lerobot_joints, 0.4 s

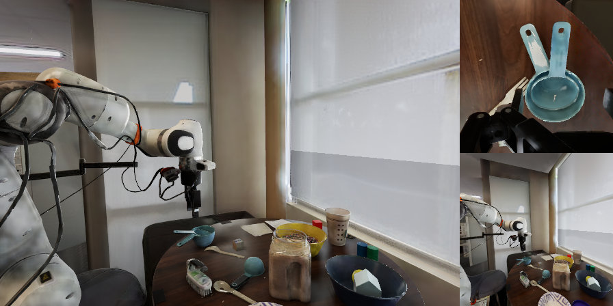R joints 26 -16 4 -128 0 111 35, 400 239 125, 0 0 -100, 6 100 0, 85. Camera 163 -554 410, 45 89 -7, 89 -45 -2
{"j1.pos": 26.3, "j2.pos": -15.9, "j3.pos": 4.4, "j4.pos": -127.6, "j5.pos": 0.5, "j6.pos": 111.3, "j7.pos": 34.7, "grip.pos": 96}

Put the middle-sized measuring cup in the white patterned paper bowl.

{"j1.pos": 26.7, "j2.pos": -19.6, "j3.pos": 6.8, "j4.pos": -136.9, "j5.pos": 1.7, "j6.pos": 117.1, "j7.pos": 36.0, "grip.pos": 53}
